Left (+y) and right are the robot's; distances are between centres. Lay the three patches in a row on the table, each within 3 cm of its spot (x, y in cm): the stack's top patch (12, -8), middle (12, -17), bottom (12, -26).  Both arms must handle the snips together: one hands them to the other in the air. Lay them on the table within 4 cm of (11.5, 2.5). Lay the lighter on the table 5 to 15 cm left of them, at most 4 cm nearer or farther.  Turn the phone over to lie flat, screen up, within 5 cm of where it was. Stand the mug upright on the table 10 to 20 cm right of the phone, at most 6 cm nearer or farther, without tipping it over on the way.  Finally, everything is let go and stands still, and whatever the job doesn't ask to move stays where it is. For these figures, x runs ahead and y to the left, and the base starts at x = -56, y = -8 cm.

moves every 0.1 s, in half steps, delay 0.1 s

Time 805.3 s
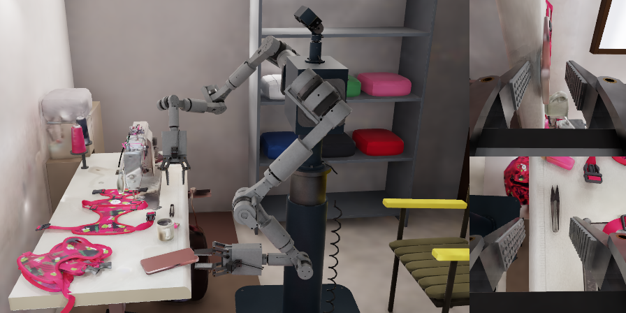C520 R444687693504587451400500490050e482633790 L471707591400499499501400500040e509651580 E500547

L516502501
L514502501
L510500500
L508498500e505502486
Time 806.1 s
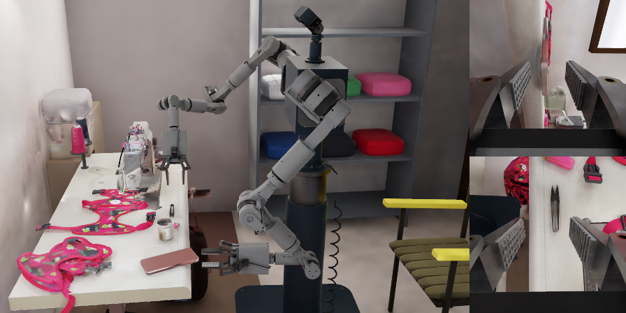C520 R444687693504587451400500490050e482633790 L476706592400500499500400500040e512653579 E500547

L510478500
L510476500
L506486500
hold
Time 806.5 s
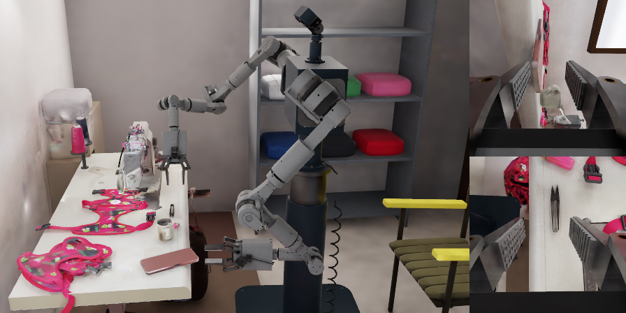C520 R444687693504587451400500490050e482633790 L478702592400500499500400500040e511652578 E500547

hold
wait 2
R500500498498502500500e506506502
R502504494490510500500e526526509
R506508494482520497500e555552518
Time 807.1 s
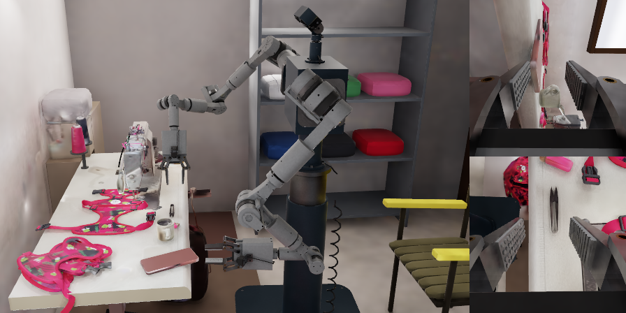C520 R444687692502585447400499494050e486637792 L479702592400500499500400500040e511652578 E500547

R506512504476530495500e581570525
R499512518472540497500e607578530
R492514544472548497500e627578535
R485514573474552497500e641570534
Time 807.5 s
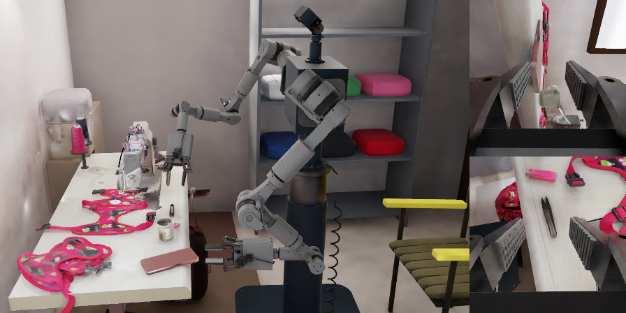C520 R443688694490575434402502517050e502648796 L479702591400500499500400500040e511652578 E500547

R482516603480556499500e649556532
R485516621486556501500e651542528
R492514630492552504500e639526524
R501514622496544504500e621514519
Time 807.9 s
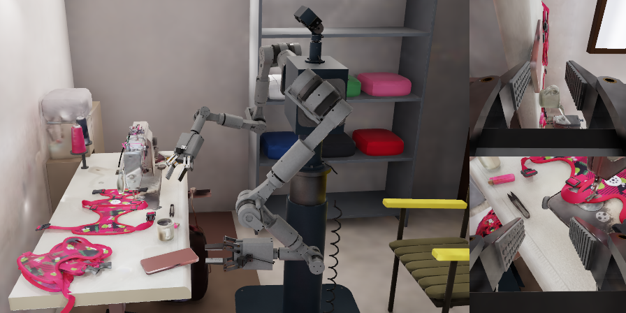C520 R439690716461565434416505555050e531659802 L479702591400500499500400500040e511652578 E500547

R506510600500532502500e592506512
R507506562500520502500e554502506
R503502524500508502500e522500503
R502502504
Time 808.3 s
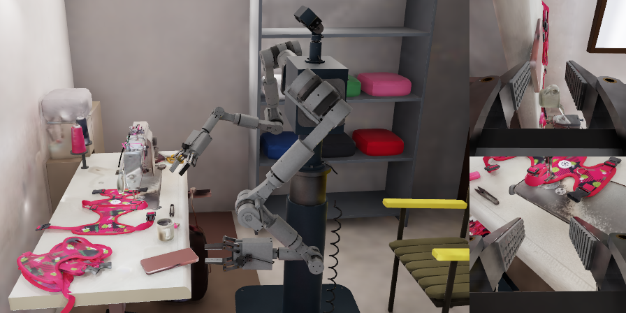C520 R439691734446563444430504571050e549661805 L478702592400500499500400500040e511652579 E500547

hold
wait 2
R477500529500512502500e504502496
R426502601496542508500e523508477
R395508690495570514500e546512458
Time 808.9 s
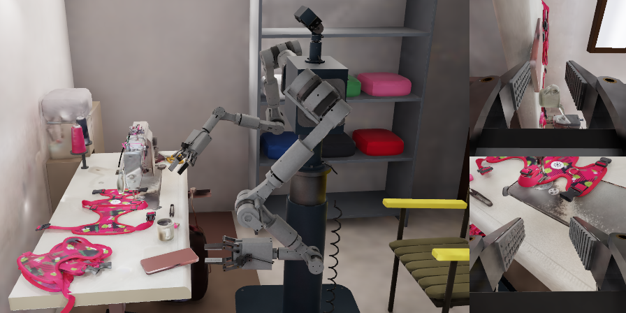C520 R435691740440561448437503577050e551661803 L478702592400500499500400500040e510652579 E500547

R414522751499582514500e554512448
R456524748502576512500e550508452
R493518670502550506500e533504467
R505510564500518502500e515502487
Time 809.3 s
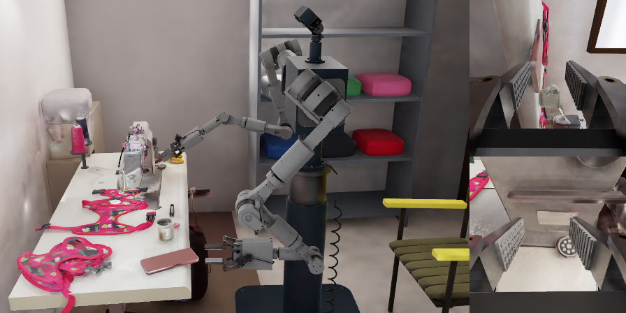C520 R420695792416553492489499599050e560664794 L478702592400500499500400500040e511652578 E500547

R504504510
R502500500
R500500500
hold
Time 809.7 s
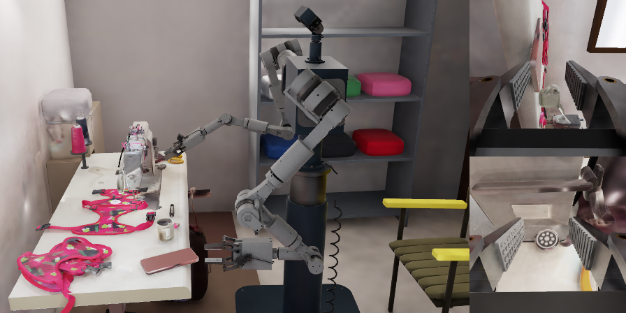C520 R420695793415553492491500600050e562664793 L478702592400500500500400500040e510652579 E500547

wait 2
R490516498e492500502
R472552495e480502501
R472560495e476502499
R488530496e488502500
R496504498
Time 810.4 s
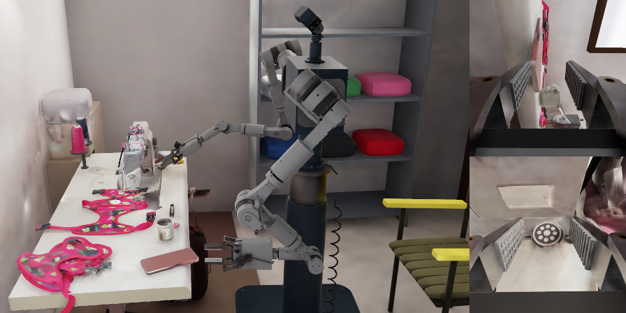C520 R416705792416553493491500600050e559664793 L478702592400500500500400500040e510652579 E500547

hold
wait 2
R500500500500500500495
R500500500500500500495
R500500500500500500495
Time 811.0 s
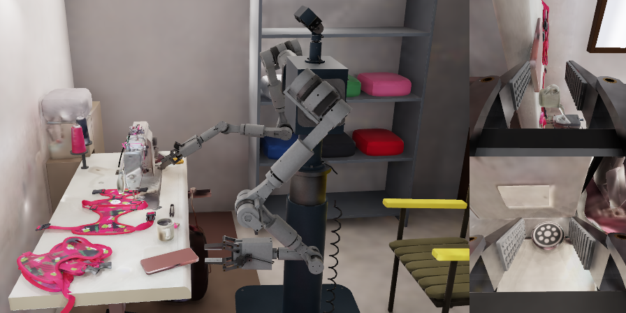C520 R416705792416553493491500600046e559664793 L478702592400500500500400500040e510652579 E500547

R500500500500500500495
R500500500500500500495
R500500500500500500495
R500500500500500500495
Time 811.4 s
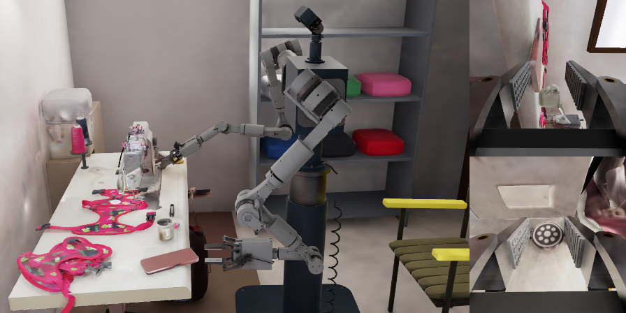C520 R416705792416553493491500600038e559664793 L478702592400500500500400500040e510652579 E500547

R500500500500500500495
R500500500500500500495
R500500500500500500495
R500500500502500500495
